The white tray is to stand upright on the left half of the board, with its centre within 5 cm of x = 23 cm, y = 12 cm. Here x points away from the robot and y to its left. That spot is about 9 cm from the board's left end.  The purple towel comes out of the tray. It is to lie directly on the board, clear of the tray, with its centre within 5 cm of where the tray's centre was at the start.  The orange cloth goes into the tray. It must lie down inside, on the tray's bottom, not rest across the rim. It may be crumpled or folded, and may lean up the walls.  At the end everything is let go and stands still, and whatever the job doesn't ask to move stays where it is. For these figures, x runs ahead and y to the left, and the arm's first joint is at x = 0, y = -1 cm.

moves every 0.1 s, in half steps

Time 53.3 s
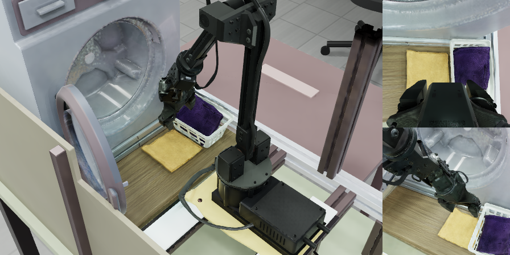C543 R493674447498590543432531433056

R508500501496514505500
R520498503494530511500
R524498504493534513495
R525498507493534513495
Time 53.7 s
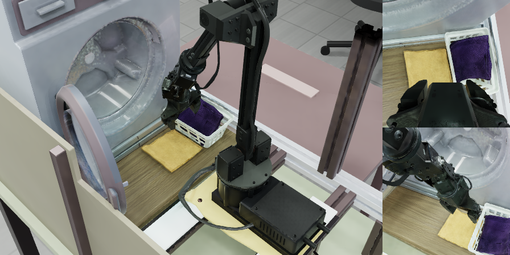C543 R496675446500592538420523445054

R525496507493536514494
R525496509493536513500
R526496509495538513495
R527498507493536513500
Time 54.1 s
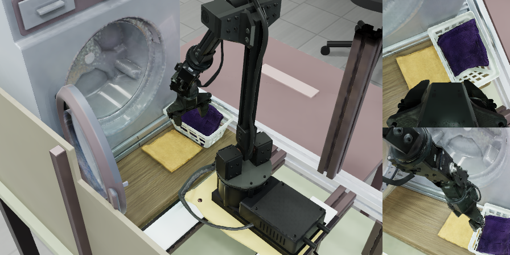C543 R500675447500595532407512465047

R528498506493536513495
R528498506493538513500
R527496507492536512500
R525496507492536512500
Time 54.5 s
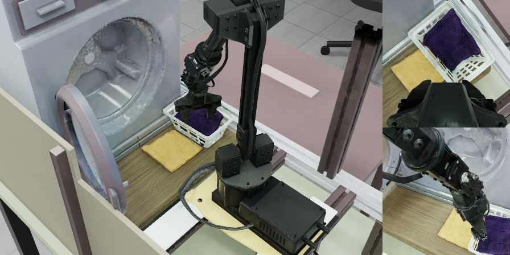C543 R505675448499596527401502489043

R525496507493536513495
R528498506493536513495
R528500506493536513494
R528500506492538512500
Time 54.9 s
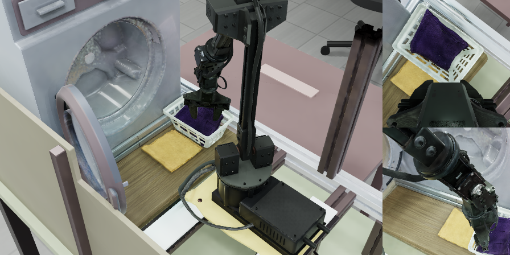C543 R509675449496598522401493514037

R525502507492538512495
R523502506492536512500
R524506504492536512500
R525506507493536513500
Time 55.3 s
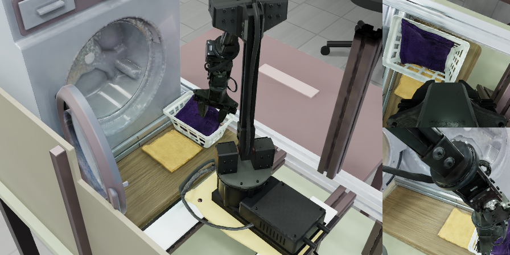C543 R513677449493598517409487539033

R518502504495522507500
R514504503495520507495
R511506504495522509495
R513506505495524507500
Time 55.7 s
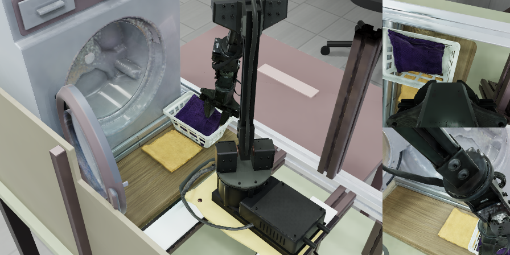C543 R515679450490599514416484551029

R513506505495522507500
R511506504495524509500
R513508505495526509500
R509504503498518506500
